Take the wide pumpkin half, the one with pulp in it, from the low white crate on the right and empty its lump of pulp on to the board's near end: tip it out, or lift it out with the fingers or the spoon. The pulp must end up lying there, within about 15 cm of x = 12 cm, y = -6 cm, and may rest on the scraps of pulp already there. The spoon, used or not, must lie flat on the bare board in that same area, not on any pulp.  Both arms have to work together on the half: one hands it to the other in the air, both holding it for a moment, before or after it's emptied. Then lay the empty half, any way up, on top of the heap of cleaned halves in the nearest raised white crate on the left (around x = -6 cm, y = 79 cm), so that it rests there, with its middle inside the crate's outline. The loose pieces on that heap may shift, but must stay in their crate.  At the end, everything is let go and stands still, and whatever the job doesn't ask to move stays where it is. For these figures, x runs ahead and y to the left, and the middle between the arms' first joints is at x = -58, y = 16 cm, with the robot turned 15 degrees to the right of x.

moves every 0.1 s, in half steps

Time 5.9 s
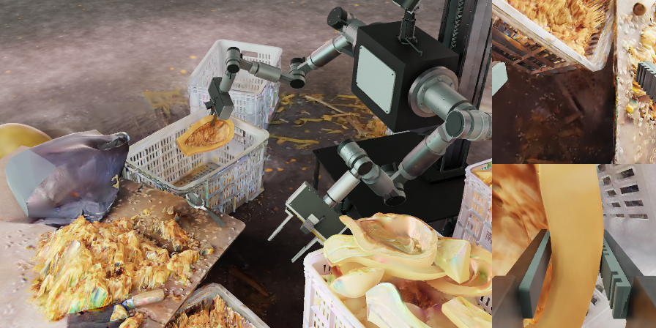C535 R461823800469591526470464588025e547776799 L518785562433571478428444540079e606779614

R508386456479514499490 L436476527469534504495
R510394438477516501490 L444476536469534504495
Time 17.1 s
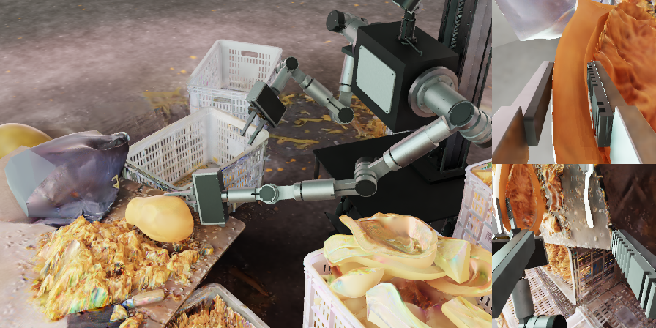C535 R496777687450556434550581531046e586781736 L436786618404521520513593467020e581758600

L513506519487504508490
L509506516487502506490
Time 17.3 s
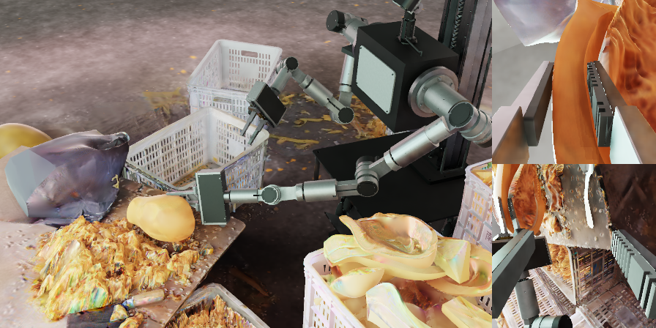C535 R496777687450556434550581531046e586781736 L437787620404519520510592462020e582760602

L505504510490502505490
L504504508
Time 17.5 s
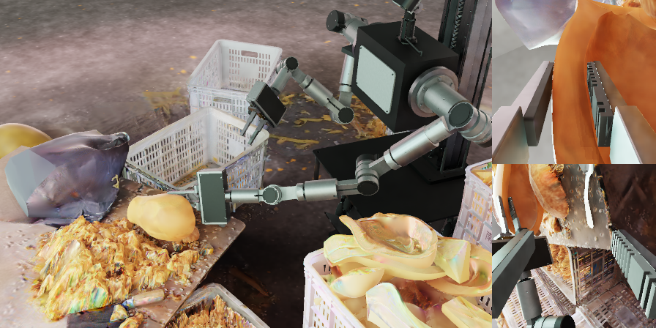C535 R496777687450556434550581531046e586781736 L438787621404518520509591460020e583760604

L503502503
hold
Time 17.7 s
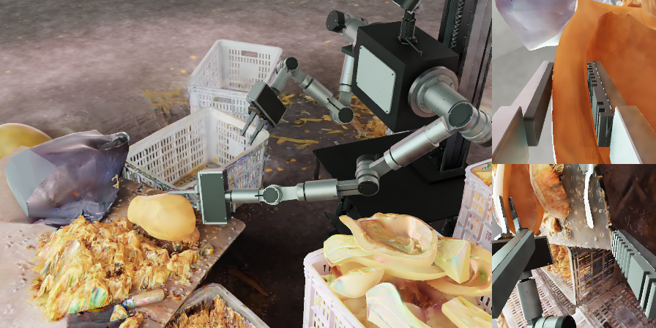C535 R496777687450556434550581531046e586781736 L438787621404518521508591460020e583760604

hold
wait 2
L501486498
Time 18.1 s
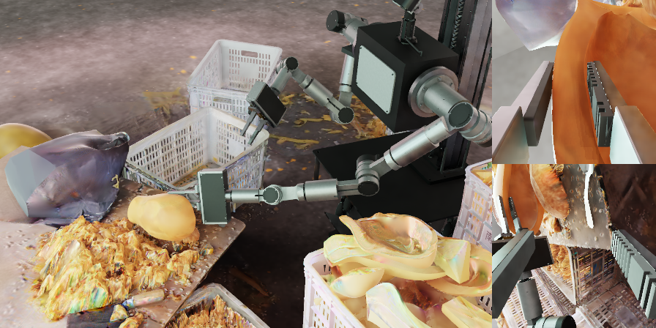C535 R496777687450556434550581531046e586781736 L438786621404518521508591460020e583761603

L499472496503498499490
L501446490508494496490
